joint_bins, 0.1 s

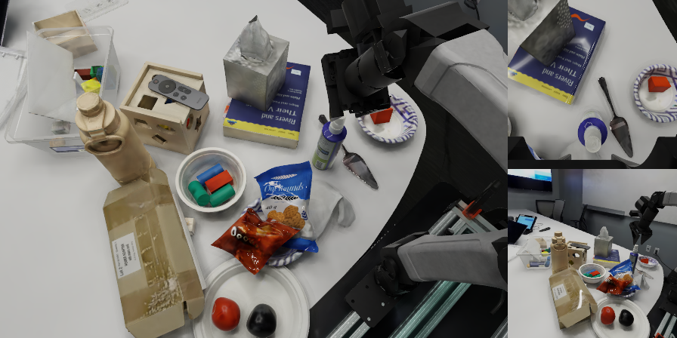R joints -16 77 74 -61 6 11, 265 -89 212, 40 -23 -89, -49 -87 1, 47. Camera 102 268 701, 34 -29 -89, -64 -77 0

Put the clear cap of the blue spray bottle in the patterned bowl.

128 128 124 132 128 128 159
